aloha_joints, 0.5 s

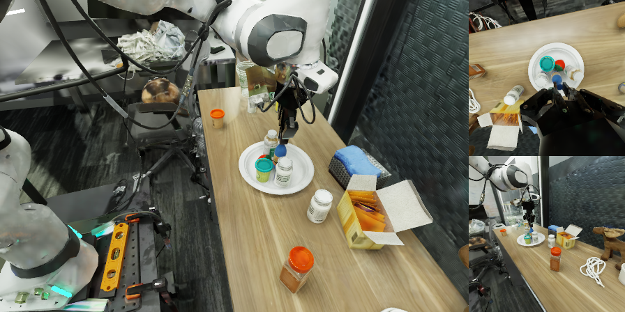R joints 1 12 9 -109 -3 120 25, 597 96 126, -1 -1 -100, 25 97 -1, 15. Camera 341 -361 549, 19 69 -69, 97 -26 0
[0.022, 0.206, 0.150, -1.895, -0.052, 2.098, 0.440, 0.19]

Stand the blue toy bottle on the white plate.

[0.016, 0.205, 0.147, -1.929, -0.050, 2.142, 0.434, 0.00]
